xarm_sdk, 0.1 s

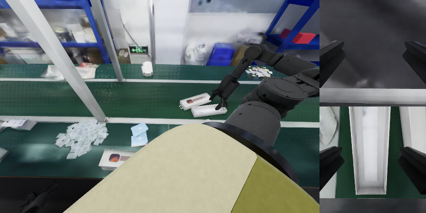R 225 -642 69, 9 13 -99, 83 -56 1, 75. L 588 402 -173, 72 0 -69, 2 -100 3, 78. Base. Head -42 49. Camera 101 -42 609, 49 -44 -75, -67 -74 0
right.set_servo_cartesian([225.3, -641.9, 69.3, 179.7, -9.0, 56.0])
right.set_gripper_position(819)
left.set_servo_cartesian([588.0, 401.9, -173.1, 177.5, -46.4, 3.1])
left.set_gripper_position(850)
base.move(0.0, 0.0, 0.0)
head.move(-42.4, 48.7)

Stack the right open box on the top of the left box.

right.set_servo_cartesian([225.3, -638.6, 62.0, 179.9, -9.3, 55.4])
right.set_gripper_position(850)
left.set_servo_cartesian([588.0, 401.8, -173.2, 177.5, -46.3, 3.1])
head.move(-42.3, 48.6)
